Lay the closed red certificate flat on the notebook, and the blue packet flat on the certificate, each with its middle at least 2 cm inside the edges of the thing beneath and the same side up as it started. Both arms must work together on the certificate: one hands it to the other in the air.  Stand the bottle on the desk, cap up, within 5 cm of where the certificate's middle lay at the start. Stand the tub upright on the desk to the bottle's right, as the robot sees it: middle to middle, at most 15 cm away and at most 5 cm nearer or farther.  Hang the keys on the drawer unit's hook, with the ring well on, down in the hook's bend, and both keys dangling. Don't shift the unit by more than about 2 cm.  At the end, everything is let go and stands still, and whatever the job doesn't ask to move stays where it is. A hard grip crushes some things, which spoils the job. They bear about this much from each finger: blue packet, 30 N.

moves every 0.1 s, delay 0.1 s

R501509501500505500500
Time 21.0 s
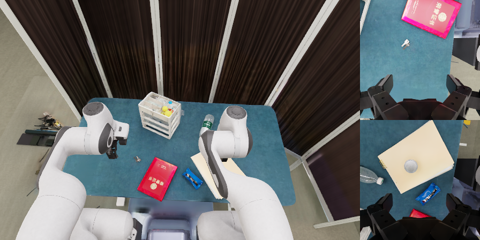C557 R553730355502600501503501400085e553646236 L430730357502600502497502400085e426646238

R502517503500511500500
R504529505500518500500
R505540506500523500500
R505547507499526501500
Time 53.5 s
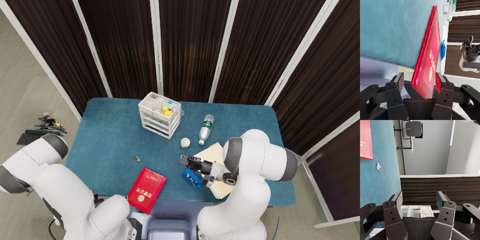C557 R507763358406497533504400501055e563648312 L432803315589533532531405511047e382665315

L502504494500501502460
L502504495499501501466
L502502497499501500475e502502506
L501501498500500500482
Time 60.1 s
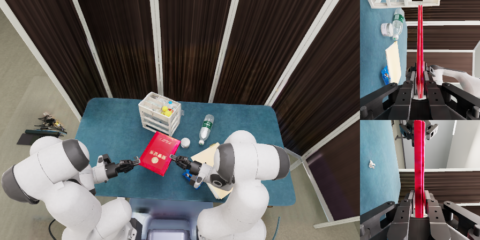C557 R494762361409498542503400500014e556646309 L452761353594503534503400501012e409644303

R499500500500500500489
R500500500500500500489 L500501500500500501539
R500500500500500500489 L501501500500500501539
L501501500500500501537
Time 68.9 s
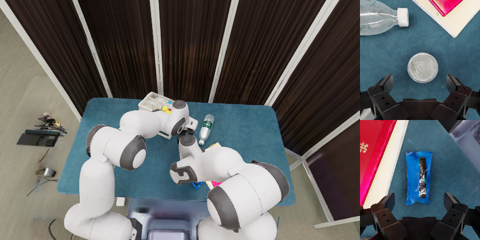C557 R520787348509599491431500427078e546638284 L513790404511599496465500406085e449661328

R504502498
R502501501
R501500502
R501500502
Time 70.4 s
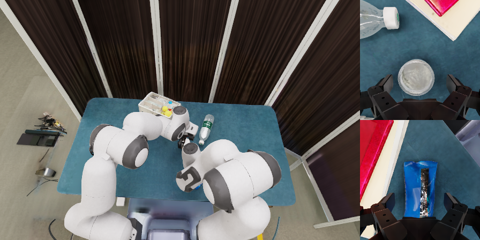C557 R525800344510599491433500426078e545641296 L515799400512599495464500407085e450664331

R499512502 L503516507
R499508503 L503513507
R498505504 L503511507
R498503503 L503510507
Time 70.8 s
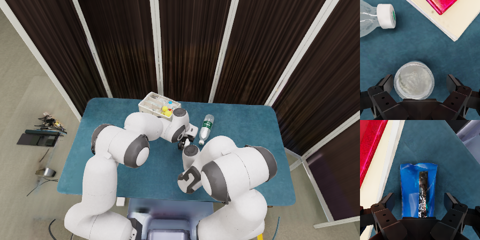C557 R525803343510599490432500426078e544642300 L515801400512599495463500407085e451666332

R498502503500502500470 L503509507500499501460
R498502503500502500470 L503509508500499501460
R498502503500502500474 L503508507500499501460
R499502502500501500483 L503507505500499501460
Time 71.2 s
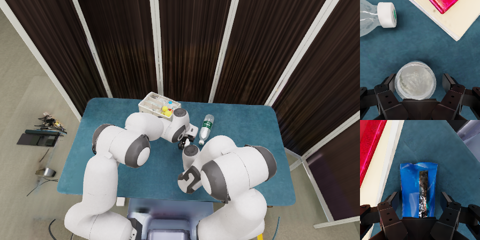C557 R525804344510599491432500427061e544643301 L515802400512599495464500407069e452666332

R499502502500500500492 L502504503500499501460
L501501501500499500460
R499490500 L499490500500500500460
R499479500 L498478499499500500460
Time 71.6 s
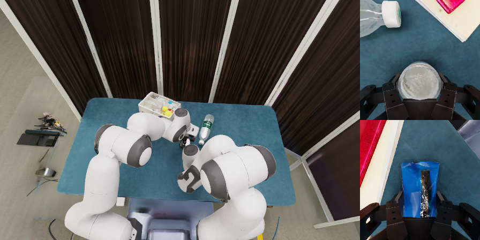C557 R525804344510599491431500427048e544643301 L516803402511599496465500406054e453668333

R499467500 L498467499499500500460
R500457499 L496457498
R502462498 L496462495
R503471496 L496470492
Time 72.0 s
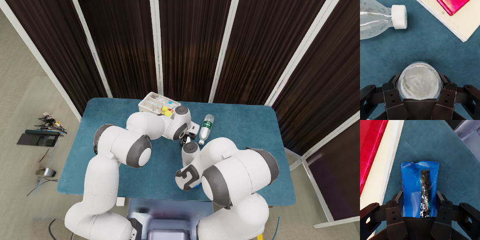C557 R524799346509599491430500429048e544641296 L516799404511599497465501406054e453666332

R503482493 L496480490
R504489490 L496487488
R503493491 L496489488
R502494495 L497490489
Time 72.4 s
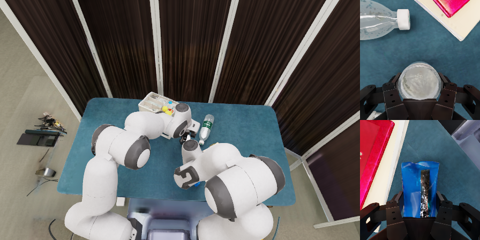C557 R524794345510599490431500428048e546639289 L516795404511599497465501406054e452664330

R501496498 L497491491
R500498501 L497493494
R500499501 L498497497
hold
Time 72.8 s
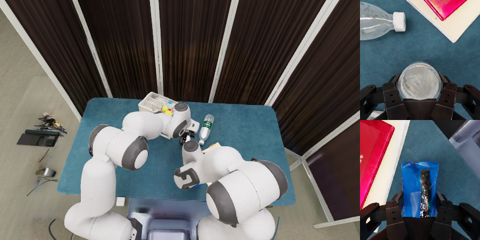C557 R525793344510599491432500427048e546639286 L515792402511599495466499406054e451662329

hold
L501502502
L502502502
L502502502
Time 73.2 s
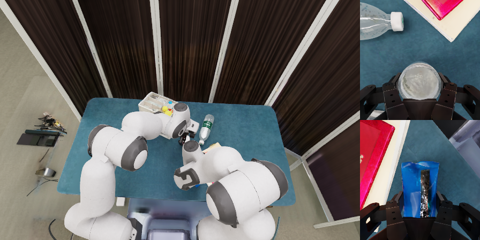C557 R525792344510599491432500427048e546638286 L515792401511599495465499406054e450661328

L502502502
L502502502
L502502502
L502502502
L502502502
R513502507500504500500 L502502502
R527502512500508500500 L502502502
R529502513500508500500 L502502502
R536502516500509500500 L499502492501503500490
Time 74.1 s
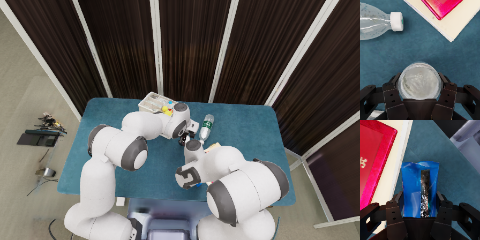C557 R528792345509599490428500430048e547638286 L515792401511599495465499406054e450661328

R539502518500509499500 L496503481501506500490
R543502520500510499500 L494503471501508500490
R533503517500507499500 L492501473501506500490
R534503518500507499500 L487498465501508500490
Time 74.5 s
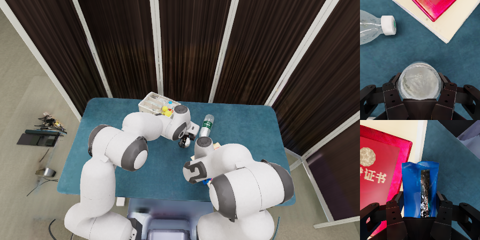C557 R539792349508599489421500439048e549639288 L515795397511599494460499408054e450661328

R535503519500508499500 L483495459501509500490
R541503522500509499500 L480494451502511500490
R534503519500507499500 L481493458502509501490
R536503519499507499500 L480493456502509501490
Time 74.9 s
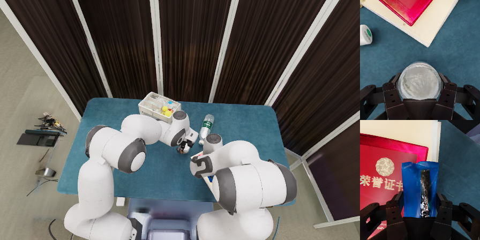C557 R550792353506599489415500447048e552639290 L514796388511599492452499413054e449658325

R537503519499508499500 L480493454502510501490
R541503521499509499500 L479494449502512500490
R534503518499507499500 L481494458502509500490
R526510514499504499500 L479495456502509501490
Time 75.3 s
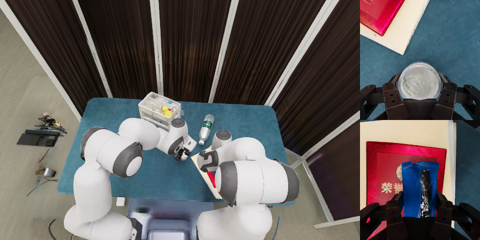C557 R560792357505599488411499455048e554640293 L511797376510599491443499418054e448654320

R517516511499503499500 L478495455502510501490
R513522509 L478496450502512501490
R510520509 L480495459502509500490
R508517509 L479495458502509501490
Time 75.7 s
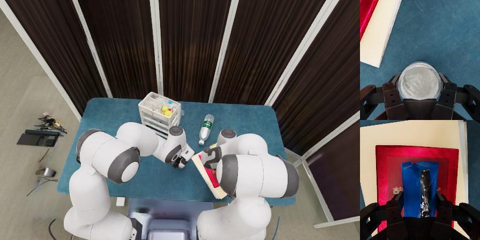C557 R565795359505599486409498458048e556641298 L508798364510599490434498425054e446651316

R506514508 L478495457503510501490
R505511508 L477496452503512501490
R505508508 L479496461503509501490
R505507508 L480505469503507501490
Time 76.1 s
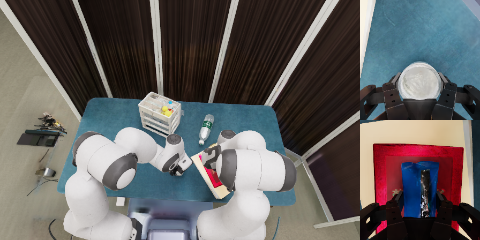C557 R566799359504599485409498459048e556643302 L505798352509599489426499432054e446648311

R505507508 L481515477503505501490
R505506508 L484517485502503501490
R505505507 L487517490502503501490
R505504507502500499527 L491513495
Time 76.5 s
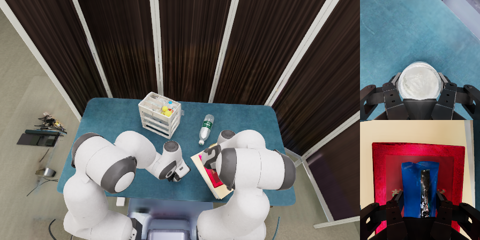C557 R566799359504599485409498459048e556643303 L502801346509599489424500435054e446647310

R505504507502500499527 L493510498
R504504506502500499523 L494507498
R502503504501500499515 L494505498
R500490502500500499506 L494504499501500501531
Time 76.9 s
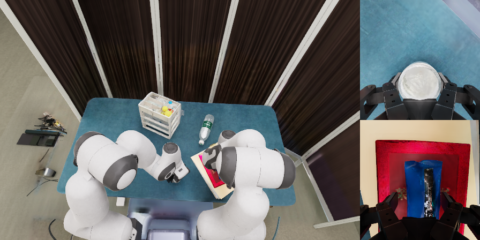C557 R567800360505599487409499459072e557643304 L501803345509599489423500436054e446648311

R498476501 L494503499501500501531
R498464500 L494503499501500501531
R497454497 L494503498501500501524
R496461495 L496503497501500501515
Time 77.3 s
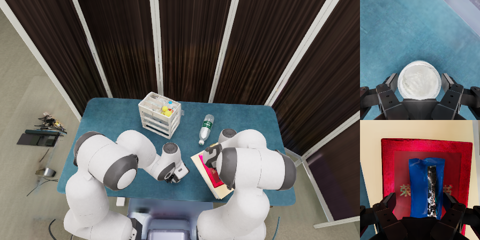C557 R568797362506599488409500458075e557643302 L501804346508599490423500437074e446648311

R495471493 L497502497501500501507
R495482491 L499487498
R495490489 L500472499
R494493488 L500458500
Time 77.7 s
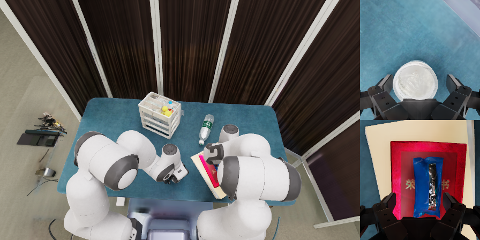C557 R568790363506599488409501459075e556640295 L500804345508599490422500437085e446648310

R495494490 L497447500
R496495493 L481456506501503501485
R497496496 L465470512501507502485
R498497499 L461484510501507502488
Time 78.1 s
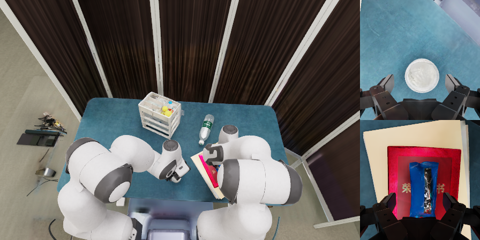C557 R567789361506599487409500458075e556640292 L501794347509599492422501437077e444644302

L456493512500508502500
L456497513500510502500
R500502501 L453497516500511502500
R500502501 L462496513500509502500
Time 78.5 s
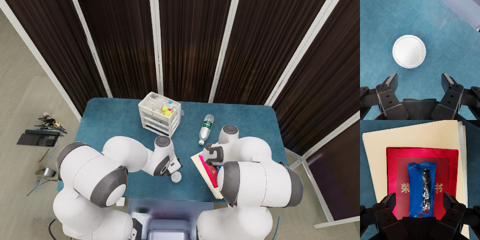C557 R567788360506599487409500459075e555639291 L490793352507600493418502443070e441642299

R500502501 L460495515501510502500
R501502501 L459495516501511502500
R501502501 L454495518502512502500
R501502501 L461495514501510502500
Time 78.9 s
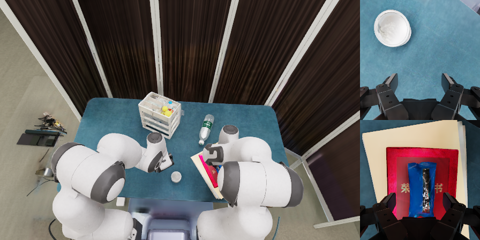C557 R567788360506599487409500459075e555639291 L479793358505600494413502450070e438642300

R501502501 L459495515502510502500
R501502501 L459495516502511502500
R501502501 L455496518502512502500
R501502501 L463495515502510502500
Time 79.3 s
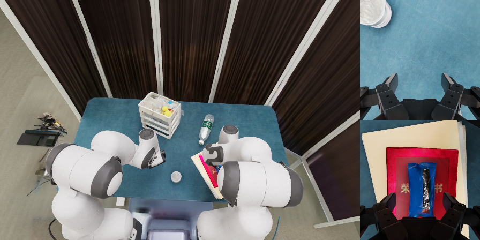C557 R567788360506599487409500459075e555639291 L468794363503600495409501458070e436642301

R501501502 L462496517502510502500
R501500502 L463496518502510501500
R501500503 L463497520502510501500
R501500503 L465497520502510501500
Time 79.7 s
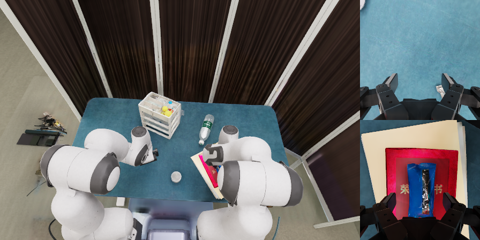C557 R567788360506599487409500459075e556639291 L457794368501600497406500466070e433642302

R501500503 L476498515501507500500
R500500502 L481499513501506500500
L484500512501506500500
L485500512500506500500
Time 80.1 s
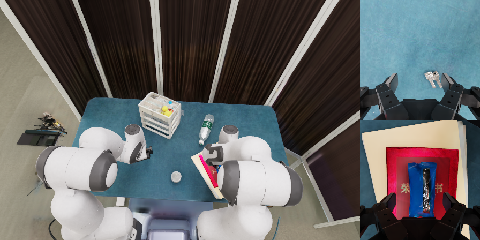C557 R567788361506599487409500459075e556639292 L449793372500600499404500471070e431642302

L485501512500506500500
L486501511500505500500
L487501510500504499500
L488501510500504499500
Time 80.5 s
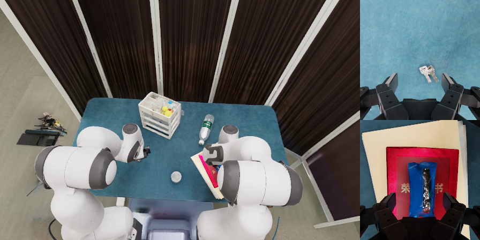C557 R567788361506599487409500459075e556639292 L446793374499600500403499475070e430642303

L488500510500504499500
L489500510500504500500
L492500508500503500500
L495500507
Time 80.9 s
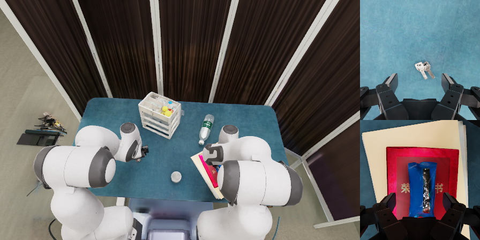C557 R567788361506599487409500459075e556639292 L443793375499600500403499477070e429643304

L497500506
L497500506
L497500506
L497500505
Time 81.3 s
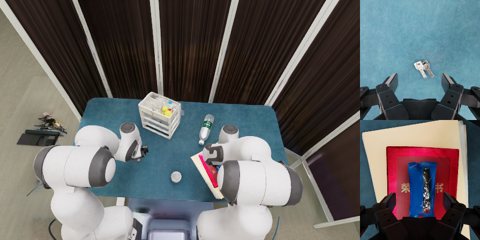C557 R567788361506599487409500459075e556639292 L443793375499600500403499478070e429643304

L497500504
L498500503
hold
hold
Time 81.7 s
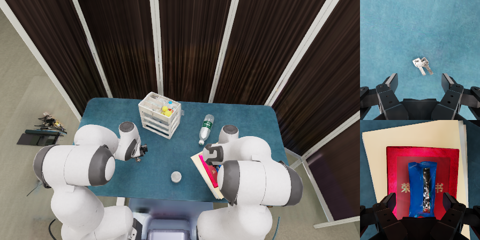C557 R567788361506599487409500459075e556639292 L442793377500600501402500479070e428643305

L502500499
L502499498
L502499498
L501499498
